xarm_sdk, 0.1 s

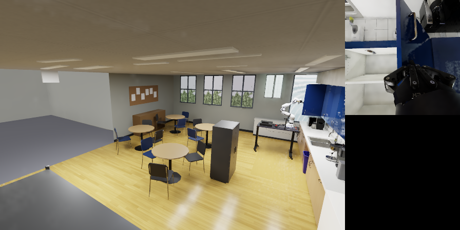R 285 141 809, 89 1 -45, -1 100 1, 0. Camera -350 -6208 1535, -54 82 -21, 83 55 0
arm.set_servo_cartesian([285.4, 140.6, 808.9, 178.7, 63.2, 179.3])
arm.set_gripper_position(1)

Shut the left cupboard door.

arm.set_servo_cartesian([317.7, 109.0, 806.7, 180.1, 64.8, 180.6])
arm.set_gripper_position(4)
